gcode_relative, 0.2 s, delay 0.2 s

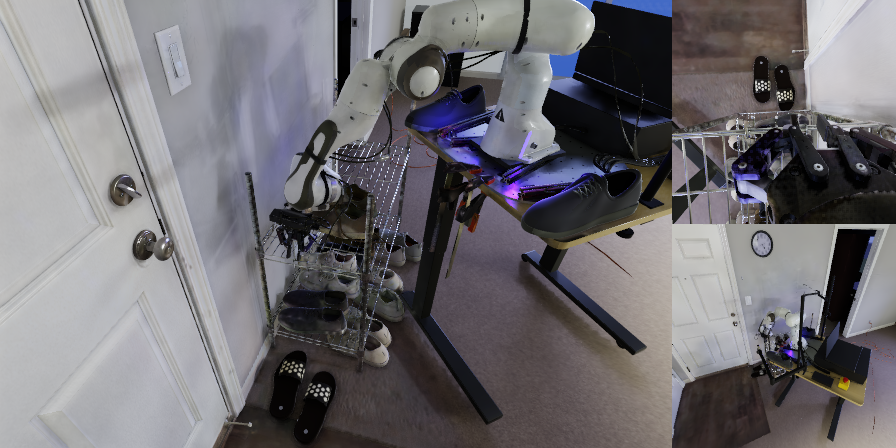R 614 -162 -303, 23 17 -96, 76 -64 6, 32. Camera 827 752 570, -29 -73 -62, -93 37 0

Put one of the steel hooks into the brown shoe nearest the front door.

G91 G1 X1.3 Y0.8 Z-5.3 A-0.1 B0.0 C-0.2 S31.2
